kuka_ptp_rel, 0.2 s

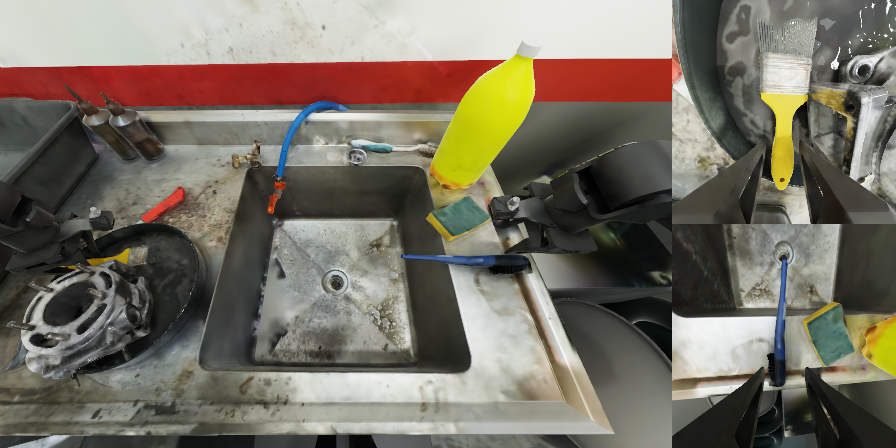R joints -26 64 35 -117 -66 49 85, 399 -278 412, 9 15 -99, 100 -3 8, 45. L joints 40 -81 -63 82 52 -63 -50, 382 506 340, -11 -5 -99, -92 -37 12, 39. Torso joints 60. Base. Camera 219 23 768, 50 0 -86, 0 -100 0

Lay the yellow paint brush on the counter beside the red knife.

R: GRIP(45.8)
L: PTP_REL {A1 -0.05, A2 0.28, A3 0.14, A4 0.00, A5 0.00, A6 0.00, A7 0.00}
L: GRIP(35.5)
